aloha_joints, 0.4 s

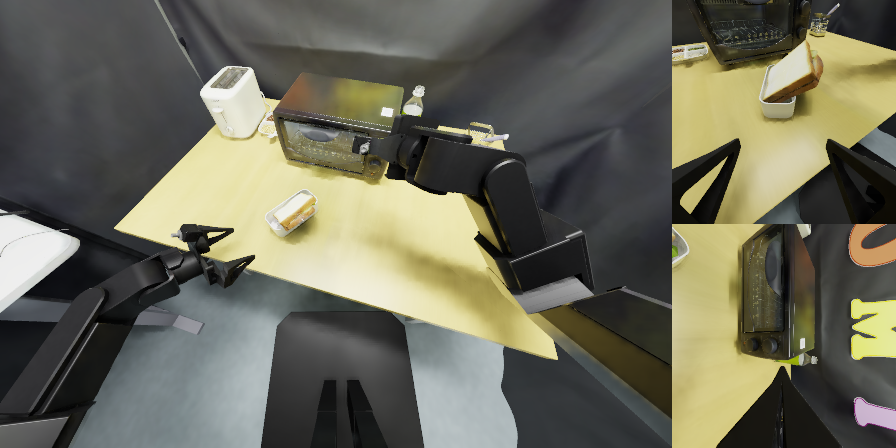R joints -33 22 31 -123 0 44 76, 560 -91 243, 87 19 -46, 48 -14 86, 0. L joints -23 -37 12 107 36 -44 -22, 406 261 70, 63 -65 -43, -72 -70 0, 99. Torso joints 80. Base. Camera 218 22 500, 50 0 -87, 0 -100 0
[-0.402, -0.646, 0.204, 1.869, 0.634, -0.776, -0.383, 0.99, -0.574, 0.389, 0.549, -2.139, 0.000, 0.768, 1.322, 0.00, 0.080, 0.000, 0.000, 0.000]

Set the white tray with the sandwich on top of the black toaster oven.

[-0.402, -0.646, 0.204, 1.869, 0.634, -0.775, -0.383, 0.99, -0.574, 0.389, 0.549, -2.139, 0.000, 0.768, 1.321, 0.00, 0.080, 0.019, -0.007, 0.011]
